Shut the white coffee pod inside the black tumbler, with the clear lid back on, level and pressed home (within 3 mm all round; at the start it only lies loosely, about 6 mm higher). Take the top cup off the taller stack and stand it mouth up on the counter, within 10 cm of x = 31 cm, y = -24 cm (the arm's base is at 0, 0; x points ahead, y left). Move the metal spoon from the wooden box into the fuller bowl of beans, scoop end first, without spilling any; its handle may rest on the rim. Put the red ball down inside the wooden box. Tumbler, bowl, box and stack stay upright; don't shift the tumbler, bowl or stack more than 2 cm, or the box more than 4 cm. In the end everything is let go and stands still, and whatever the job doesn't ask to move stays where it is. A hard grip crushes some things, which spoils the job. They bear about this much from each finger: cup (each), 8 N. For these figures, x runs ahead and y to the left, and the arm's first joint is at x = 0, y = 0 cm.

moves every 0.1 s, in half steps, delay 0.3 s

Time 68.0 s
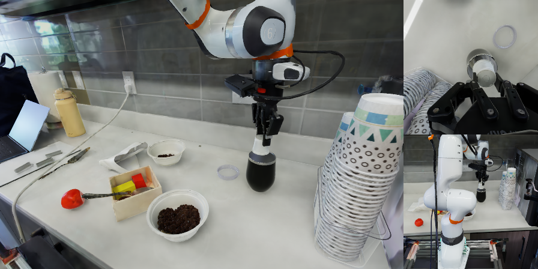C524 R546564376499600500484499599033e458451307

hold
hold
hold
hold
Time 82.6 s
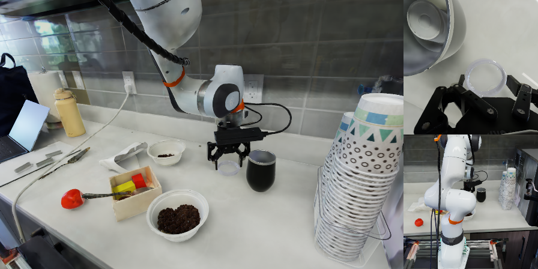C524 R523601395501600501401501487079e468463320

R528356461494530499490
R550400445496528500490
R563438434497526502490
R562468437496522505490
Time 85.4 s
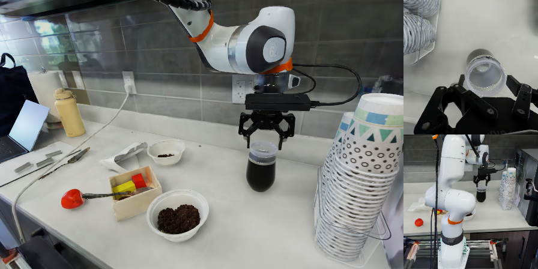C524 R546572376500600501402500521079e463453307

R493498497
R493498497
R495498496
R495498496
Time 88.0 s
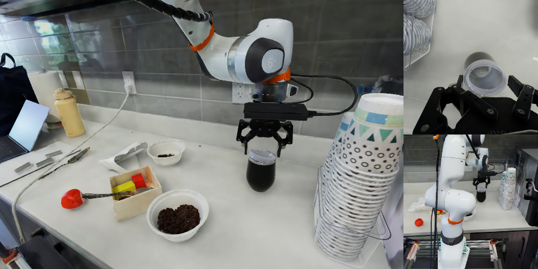C524 R545577375498600499402499521083e465455308

R500494500
R499496498
R499484498
R500472500
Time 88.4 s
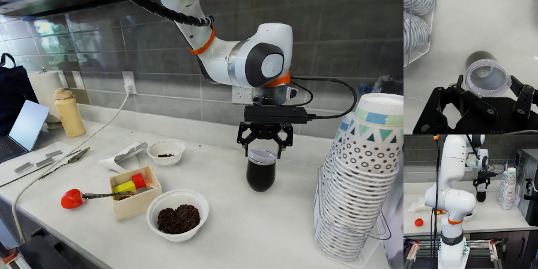C524 R546579376499600500402499520083e466455309

R500462500
R500456500
R496464498
R494474494
R493484493498500504481
R493490493498502504481
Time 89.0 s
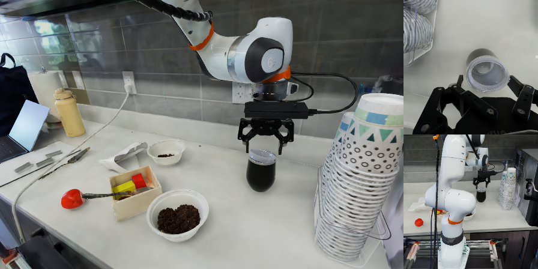C524 R546576377501600502402501520083e465455308

R492492491496502505485
R493492493498500504494
R496492498
R498494501
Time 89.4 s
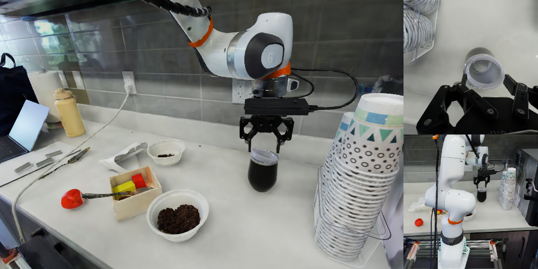C524 R546574377501600501402501520067e464454308

hold
hold
hold
hold
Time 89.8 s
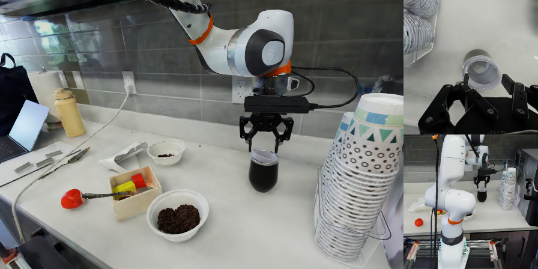C524 R546573376500600500402500520065e464453307

hold
R501508502
R501516502
R501516502
R501520502
R501526502
R501526502
R502528503
R502530503
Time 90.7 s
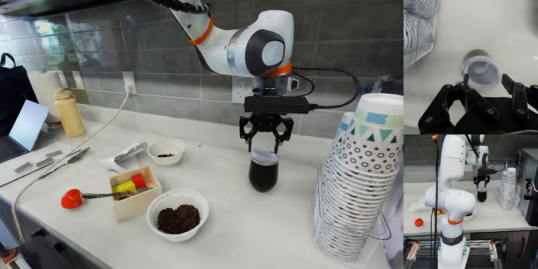C524 R545574376499600500402499520065e464454308

R505526504
R506522506
R507516507
R507514507
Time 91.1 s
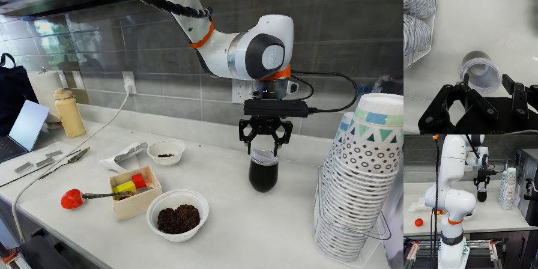C524 R545576375498600499402499520065e464454308

R507512507
R506512506
R502510503
R500506500
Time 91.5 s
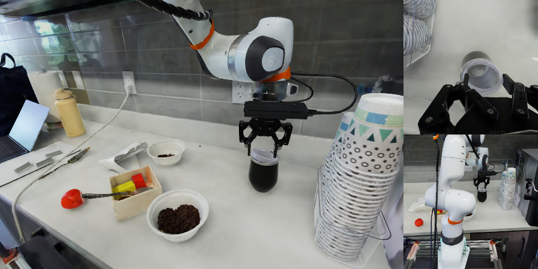C524 R545577375498600499402498521065e465455308

hold
hold
hold
R497492499
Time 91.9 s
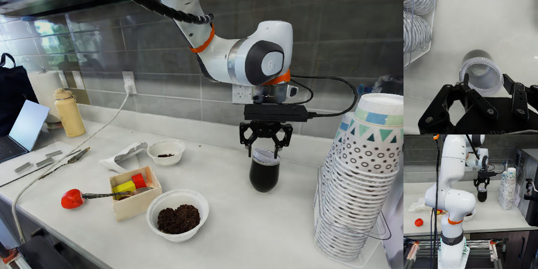C524 R546578376500600501402499521065e465455309

R494484499
R494470499
R496456498
R496444498
R495436496
R491448494
R490462492
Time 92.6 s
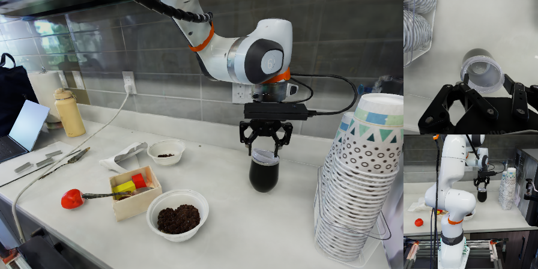C524 R546577377500600501402500520065e465455308

R491474494
R491482494496500505500
R491486494496500505500
R491486494496500505500
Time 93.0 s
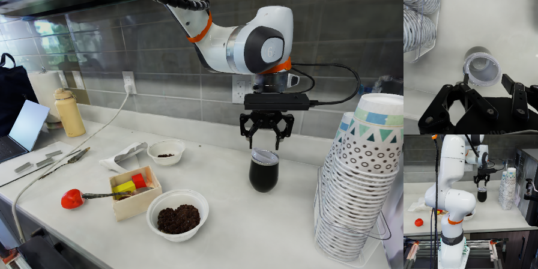C524 R546571377502600502402501520065e463453307

R495484496
R499486498
R500490500
hold
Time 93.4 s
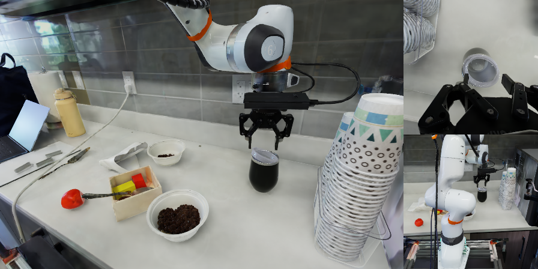C524 R545571376500600501402500520065e463453307

hold
R500504500
R500504500
R500504500
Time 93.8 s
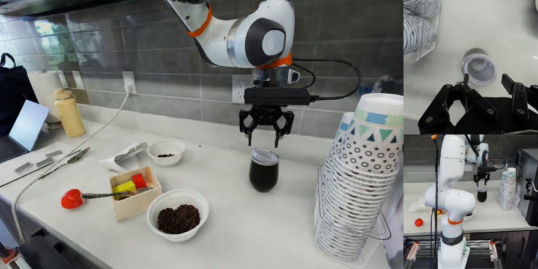C524 R545569376499600501402499521065e462452306

R500504500
R500504500
R500504500
R500504500
R500504500
R499496498498496501500
R499486498499490503500
R495486496498476508489
R494486494499466513489
R494486494499458517483
R497490495500454519491
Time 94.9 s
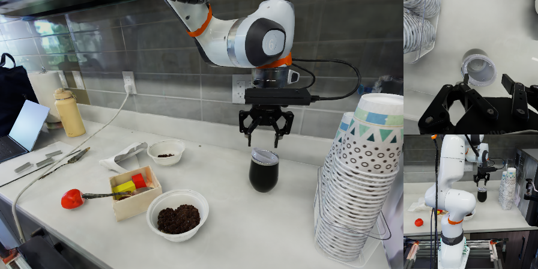C524 R545569376499600500402499519065e462452306

R500494496500452519484
R502500496500452519492
R503502498498452520486
R503502498498454520492
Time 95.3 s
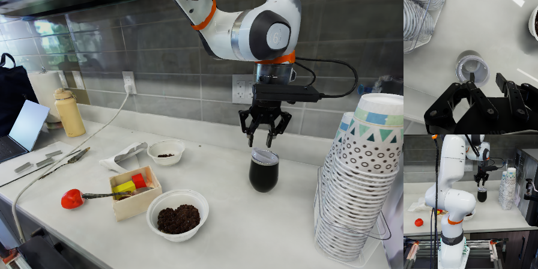C524 R542567374492600498400491500044e463452306

R504506500500464514492
R506510501500474512500
R503516501502486506500
R503520501499492503500
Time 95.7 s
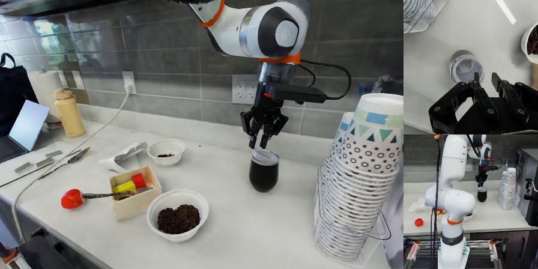C524 R540567372482598493406481473028e466455307

R500522500
R500522500
R503516498
R506510498
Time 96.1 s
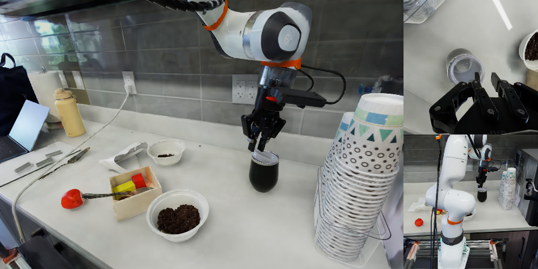C524 R539569372479597492409477465026e468456308

R508506497501500497474
R509504499502500496474
R509504499502500496477
R509504499502502496487
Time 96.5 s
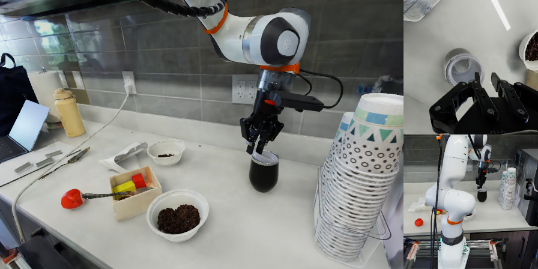C524 R538571372477597491410476464024e469457308

R509504499502502496492
R506504498501502497492
R504502500501500497492
hold
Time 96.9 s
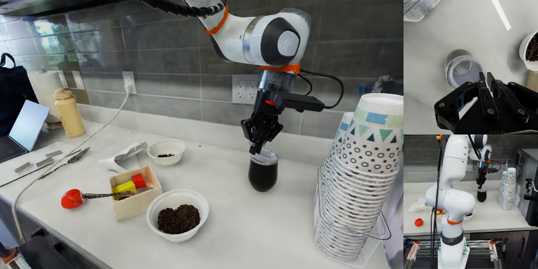C524 R539571372478597491410476464008e469457308

hold
hold
hold
R498488497
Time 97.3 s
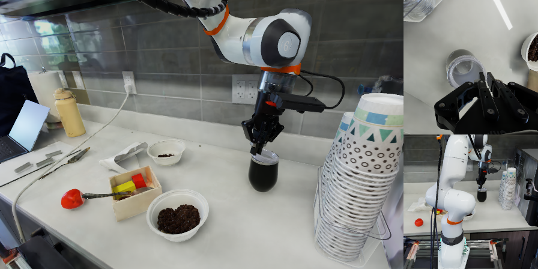C524 R539572372478597492409477464008e469457308

R498476497
R497466495
R497456495
R496462493
R492470491
R489480490
R488486489496500505492
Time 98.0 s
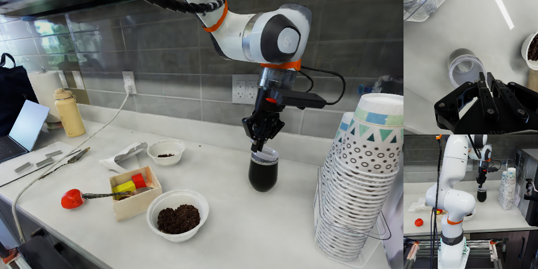C524 R540569373480598493409479464008e468456308

R488490489496500505492
R488490489496500505492
R490490492
R495490496
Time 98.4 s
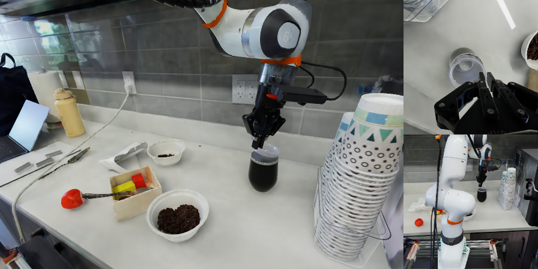C524 R540568373481598494409480464008e467455307

R497492499
hold
hold
hold
